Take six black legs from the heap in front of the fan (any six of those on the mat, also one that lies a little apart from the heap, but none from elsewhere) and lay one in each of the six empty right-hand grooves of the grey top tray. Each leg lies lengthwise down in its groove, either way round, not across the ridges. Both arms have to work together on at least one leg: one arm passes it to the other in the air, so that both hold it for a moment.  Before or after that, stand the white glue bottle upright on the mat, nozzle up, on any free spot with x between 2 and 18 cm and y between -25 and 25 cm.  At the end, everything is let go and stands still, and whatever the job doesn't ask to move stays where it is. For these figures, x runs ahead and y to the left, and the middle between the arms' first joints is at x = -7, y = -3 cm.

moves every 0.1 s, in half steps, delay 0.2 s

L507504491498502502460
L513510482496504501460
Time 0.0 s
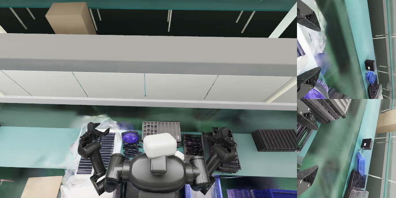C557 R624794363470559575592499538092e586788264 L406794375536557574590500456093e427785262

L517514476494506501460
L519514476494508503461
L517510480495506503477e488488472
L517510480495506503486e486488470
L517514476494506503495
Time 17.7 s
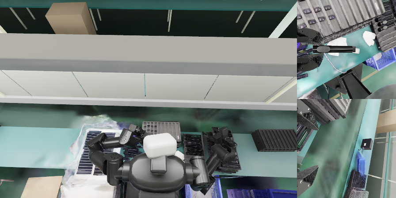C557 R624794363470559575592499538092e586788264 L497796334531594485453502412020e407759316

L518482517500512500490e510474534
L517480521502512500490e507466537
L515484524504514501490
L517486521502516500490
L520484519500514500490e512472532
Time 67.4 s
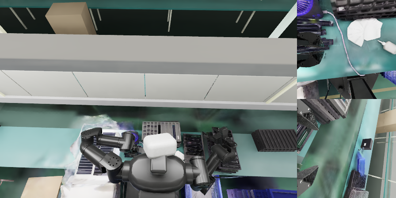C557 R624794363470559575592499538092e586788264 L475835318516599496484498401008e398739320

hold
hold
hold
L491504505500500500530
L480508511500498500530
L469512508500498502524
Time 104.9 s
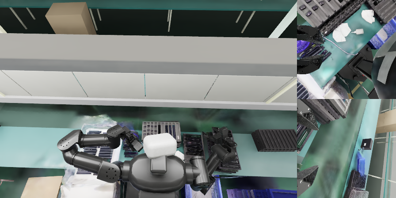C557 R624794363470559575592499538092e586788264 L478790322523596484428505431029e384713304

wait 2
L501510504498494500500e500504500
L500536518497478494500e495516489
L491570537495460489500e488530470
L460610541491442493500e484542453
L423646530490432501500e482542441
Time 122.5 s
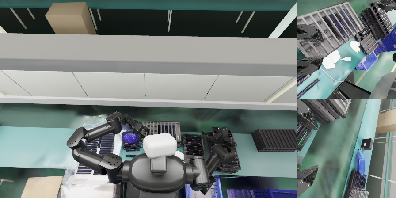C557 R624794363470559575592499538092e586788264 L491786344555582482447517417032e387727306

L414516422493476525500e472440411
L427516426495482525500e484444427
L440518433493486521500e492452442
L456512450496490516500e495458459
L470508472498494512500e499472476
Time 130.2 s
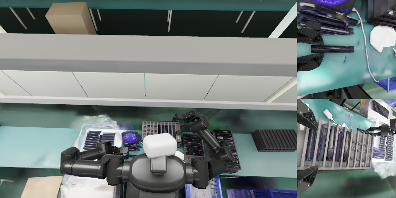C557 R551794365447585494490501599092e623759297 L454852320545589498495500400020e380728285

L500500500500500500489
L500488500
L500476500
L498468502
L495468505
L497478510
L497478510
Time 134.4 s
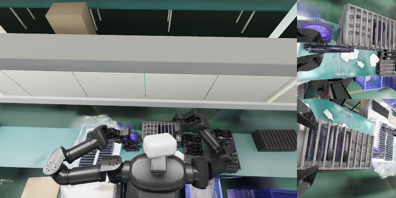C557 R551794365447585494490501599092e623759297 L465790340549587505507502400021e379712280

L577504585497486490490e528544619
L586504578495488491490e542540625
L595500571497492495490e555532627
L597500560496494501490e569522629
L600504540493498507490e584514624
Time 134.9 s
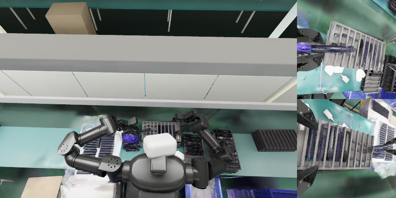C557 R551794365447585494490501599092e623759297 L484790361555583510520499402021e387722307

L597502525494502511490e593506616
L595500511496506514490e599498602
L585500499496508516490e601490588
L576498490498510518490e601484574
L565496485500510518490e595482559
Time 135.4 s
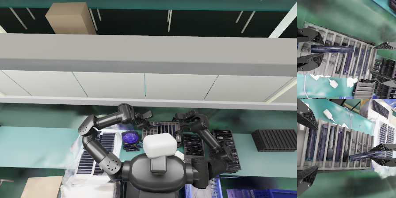C557 R551794365447585494490501599092e623759297 L508790366547588506519496402021e408723334

L555496481502512516490e585482546
L543498484502510514490e570484532
L530500486503508510490e554488521
L515502492501506508490e533492513
L505504497e513496506
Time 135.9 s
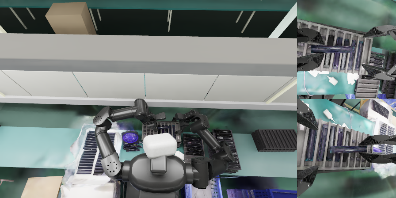C557 R551794365447585494490501599092e623759297 L520788363536593504511500401021e427720345

L500506498
L496508497
L496508497
L496506497
L496506497
L498504500
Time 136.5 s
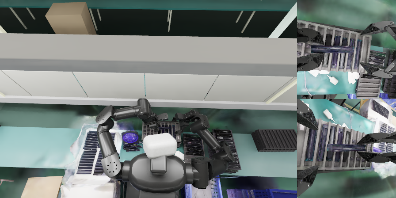C557 R551794365447585494490501599092e623759297 L521788362534594503510500400021e430719346

hold
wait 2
L510502501
L518504502
L520504501
L518504500e506464503
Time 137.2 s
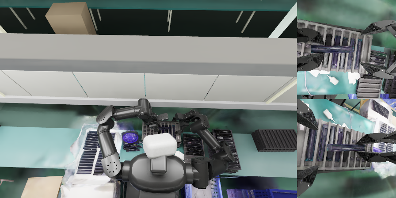C557 R551794365447585494490501599092e623759297 L522789362533594503510500400021e431718347

L516504500e504456501
L507504505
L510504501
L512502500
L512502500e504474501
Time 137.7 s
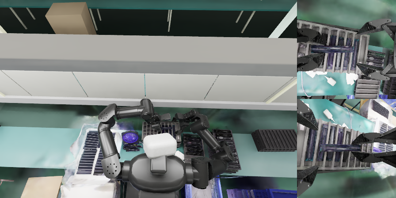C557 R551794365447585494490501599092e623759297 L526790363533594503510500400021e434713348

L510502499e504470499
L506502503
L508502501
L510502499
L510502499
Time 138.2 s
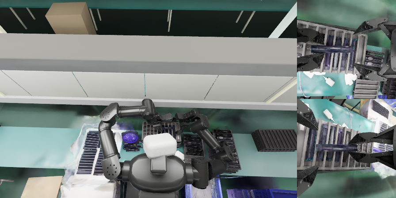C557 R551794365447585494490501599092e623759297 L529790363533594503510500400021e437709348

L512502500e506484501
L512502500e508482499
L508502501
L508502501
L506500499
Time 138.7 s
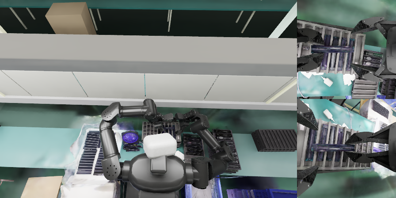C557 R551794365447585494490501599092e623759297 L531791363533594503510500400021e439708348

hold
hold
hold
R500500500500500500460
R500500500500500500460
R500500500500500500460
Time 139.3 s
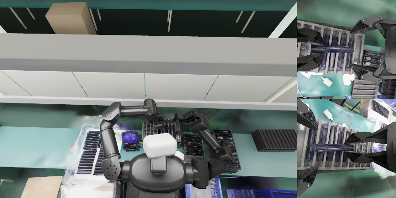C557 R551794365447585494490501599088e623759297 L532791363534594503510500400021e440707348

R500500500500500500460
R500500500500500500460
R500500500500500500463
R500500500500500500476
R500500502500500500489
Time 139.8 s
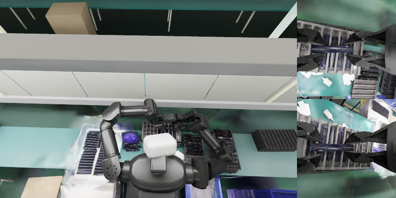C557 R551794365447585494490501599021e623759297 L532791363534594503510500400021e440707348

R500500502500500500490
R500500502500500500490
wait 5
L500500498500500498519
L500500498500500498519
L500500500500500500516
L499500504500498500506
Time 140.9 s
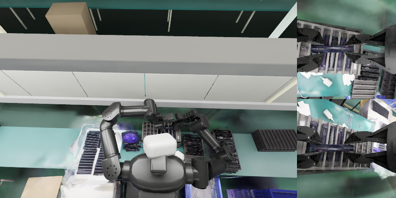C557 R551794365447585494490501599021e623759297 L532791363534594503510499400032e439707348

hold
hold
hold
hold
R502502498 L498488502
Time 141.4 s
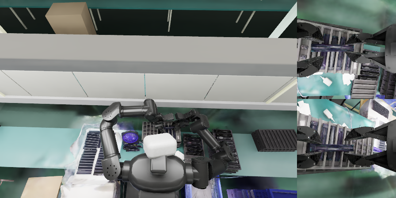C557 R551794365447585494490501599021e623759297 L532791363534594503510499401038e439707348

R506506499 L494476501
R508506499e518478498 L494474501
R510506501500488498490e521466511 L496482501
R514502502501476494490 L492488499
R514502504499468494490 L488486500e489478494
R513502506501466494490 L486482500e487474492
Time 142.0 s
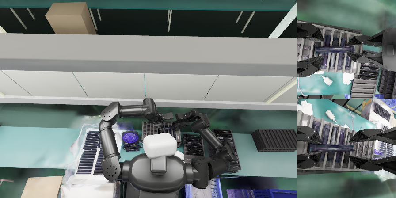C557 R552795365449585490481500598021e625755299 L530788363534594503511499401038e438705348

R513504508503466494490e503466537 L479486503
R513504508503464494490e503460537 L478490499
R519502509503464492490 L476492499
R515502506501464494490 L478490499
R513502508503464496490 L478490499
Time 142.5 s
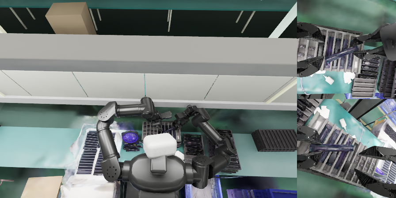C557 R555795366459588476449500586021e624749307 L527784363534594503510499401038e434702346

R513504508503466496490e491470535 L480490501
R513502508503466496490e493464535 L480490501
R519502509505464495490 L480490499e481482489
R513502506505464495490 L480492499e481482489
R511502506505464497490 L474498498
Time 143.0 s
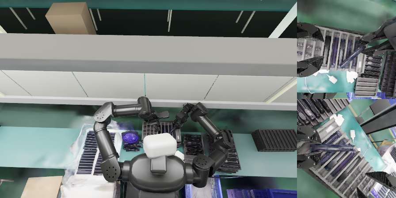C557 R558796367472590467423500564021e621744316 L522782363535594503510499401038e429701345

R515500506505464497490 L472502498
R515502506503466494490 L474502498
R515502506505466495490 L474502498
R513502508505468497490 L476500499
R511500506502480498490 L482500498
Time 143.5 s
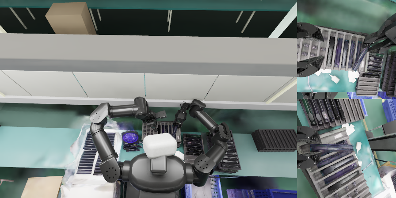C557 R561796368486592464407500536020e617736324 L517781363535594503510499401038e425699342

R509500505502480498490 L484500498
R510502503502478498490e485474518 L484500498
R508502503502478498490 L484500500e489488490
R508500503502488498490 L488500498e493486493
R506500503502486498490 L486502500
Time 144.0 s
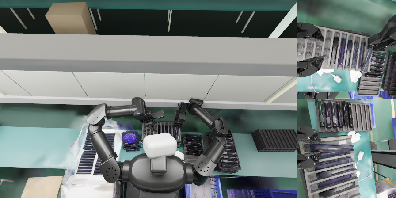C557 R563797369495593464401501515020e613730329 L513781363535594503510499401038e421699341

R508500503504478501490e486474516 L486504498
R506500503502482500490e486472516 L488502498
R508504503500494498490 L492502499
R502508502 L494502499
R500510500 L496502499
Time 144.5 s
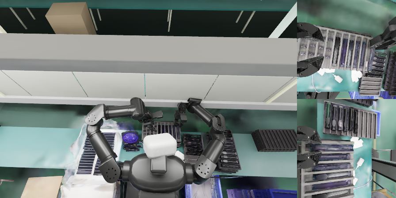C557 R564797369499594466400501503020e610725332 L512781363535594503510500401038e420698340

R500508500e495476507 L496504497
R500510498e495470507 L496504497
R506506503 L496502497
R504508501
R502510500
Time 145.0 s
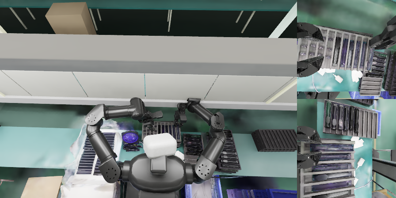C557 R564799369499594466400501503020e609722333 L511781363534594503510500401038e420698340

R500512500e493478507
R500512498e491474509
R508502503
R504502501
hold
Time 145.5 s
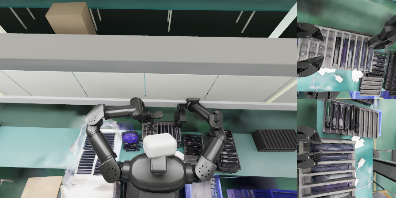C557 R564801369499594465400501503020e608720334 L511781362534594503510499401038e420698340

hold
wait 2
R500500500500500500535
R500500500500500500535
R500500500500500500529
R500500500500500500512
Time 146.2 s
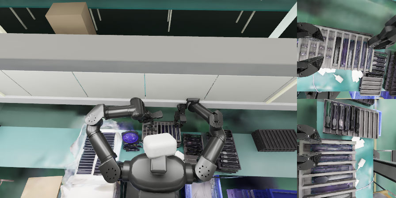C557 R564801369500594466400501503042e608719334 L511781363534594503510499401038e420698340

hold
hold
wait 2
R501488496
R501476494
R501470492
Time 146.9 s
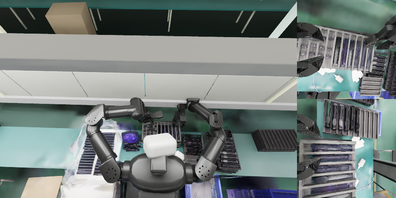C557 R564800369500594465400501503054e608718334 L511781363534594503510499401038e420698340

R501476494e505468497
R501488496e500474500
R504496501
hold
hold
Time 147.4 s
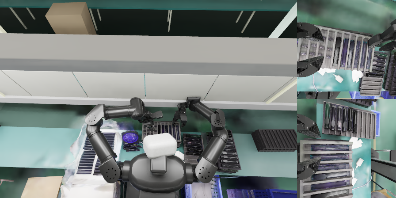C557 R564796368500594466400501503054e609714333 L511781363534594503510499401038e420698340

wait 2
R498500498e502498500
R491500489500496500500e502496498
R483500476500492498500e505494497
R475502462502488498500e507490495
R468500451502484498500e509486493
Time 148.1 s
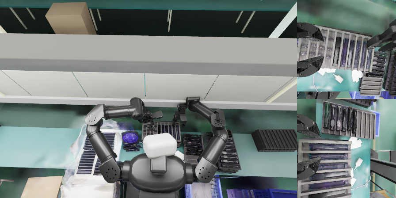C557 R563796365501594465400501501054e610713333 L511781363534594503510499401038e420698340

R466500441503482496500e509484493
R465500433505480497500e511484491
R464500424506478499500e514482490
R465498418508476501500e514480488
R467498413508476501500e514480488
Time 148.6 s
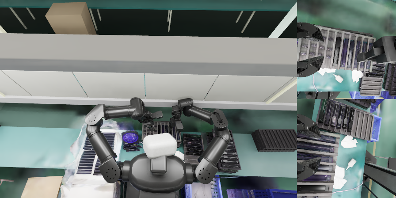C557 R553797351508595470401504486054e612710331 L511781363534594503510499401038e420698340

R472496411508476503500e514482488
R476496412510476503500e512482487
R479494414509478505500e512484487
R483492419507480507500e512486489
R487492430507482507500e510488489
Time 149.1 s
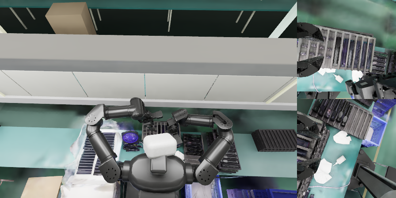C557 R546796329510597479406503467054e615706329 L511781363534594503510499401038e420698340

R490494442505486505500e507490493
R494496455503490505500e505492495
R496498473504494503500e503494496
R499498490e502498498
hold
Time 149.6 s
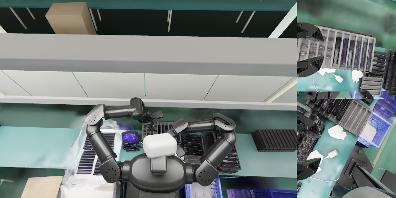C557 R543795316508598484410501457054e616703327 L511781363534594503510499401038e420698340

hold
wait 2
R499510504500496500500e495508505
R494538511498488498500e481530522
R490576515496480497500e460562539
R485612510495472495500e445592545
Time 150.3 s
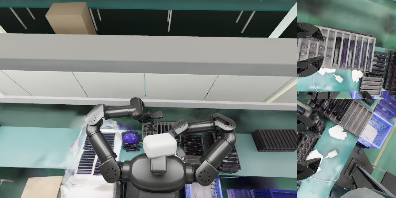C557 R543798317509598485412501453054e613708329 L511781363534594503510499401038e420698340

R480638495491466495500e432618541
R477650479491462495500e423636530
R473650462491464495500e422638510
R473634448490466497500e428626496
R477606448492474499500e441600486
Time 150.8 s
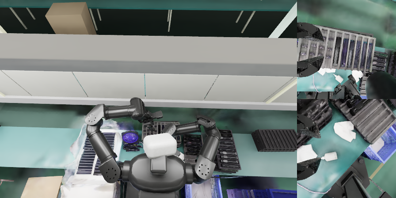C557 R539831317518597486431503428054e600731336 L511781363534594503510499401038e420698340

R483564461494484499500e463564487
R493526481496494499500e483528494
R497506495
hold
hold
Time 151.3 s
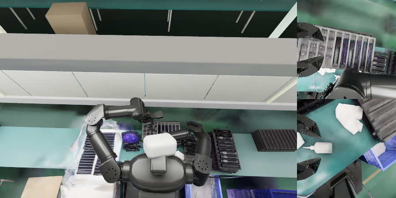C557 R536845310521597485441501419054e590747335 L511781363534594503510499401038e420698340

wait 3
R500506500
R500510502
R500512500
R500510500
R500510498
R500510500
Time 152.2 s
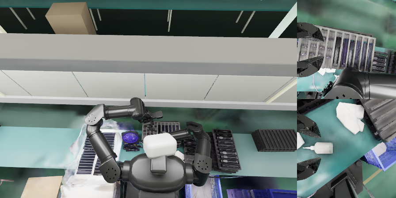C557 R535847310521597485441500420054e589748334 L511781363534594503510499401038e420698340

R502510498
R502510500
R502510498
R500510498
R502510498
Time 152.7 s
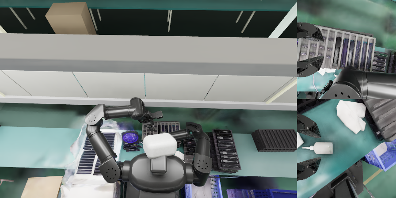C557 R535849311521597485441500420054e589749334 L511781363534594503510499401038e420698340

R502510500
R502510500
R500510498
R502506498
hold
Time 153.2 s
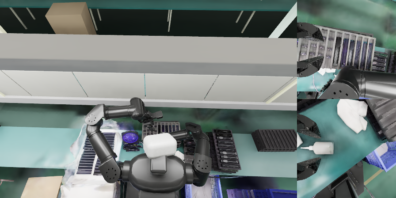C557 R535852311521597485441500420054e588750334 L511781363534594503510499401038e420698340

Re503508494
Re503508494
hold
hold
hold
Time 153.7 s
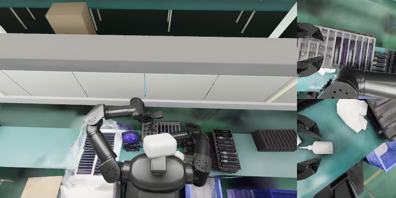C557 R535852310521597485441500419054e588751333 L511781363534594503510499401038e420698340

R500500500500500500469
R500500500500500500469
R500500500500500500475
R500500500500498500488
R500500500500498500488
